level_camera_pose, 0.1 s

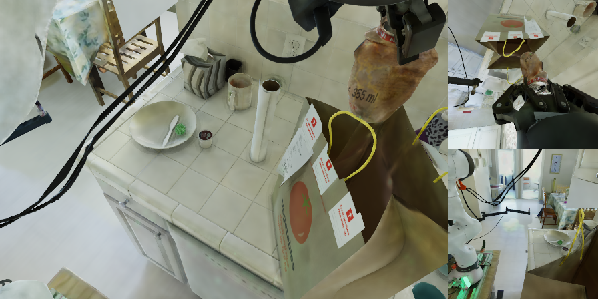R 212 208 334, 47 87 18, -10 -15 98, 49. Camera 762, 0 78 62, 100 0 0
R553552333547587518490485598049

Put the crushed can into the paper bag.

R558561333541590518488486598009
